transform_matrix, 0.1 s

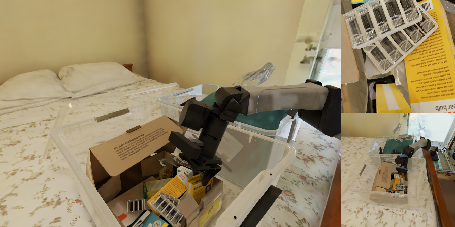R 351 432 45, 7 41 -91, 99 -16 1, 25. Camera 106 770 445, 68 -61 -41, -67 -74 -1
matrix: 0.138 0.988 0.074 0.351 0.897 -0.156 0.413 0.432 0.419 0.009 -0.908 0.045; gripper: 0.025

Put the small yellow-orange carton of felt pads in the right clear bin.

matrix: 0.121 0.989 0.090 0.348 0.882 -0.149 0.447 0.432 0.455 0.026 -0.890 0.075; gripper: 0.021
